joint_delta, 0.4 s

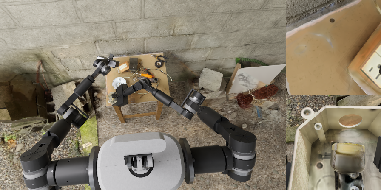R joints -48 102 37 -45 62 55 -60, 482 173 35, 0 68 -74, 100 1 1, 72. L joints -130 -93 138 -57 -16 55 -18, 778 161 85, 53 -25 -81, -43 -90 -1, 80. Camera -30 -16 1351, 37 -2 -93, -8 -100 -1

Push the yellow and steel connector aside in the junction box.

R487494490477494499519461 L476552525450274489824499
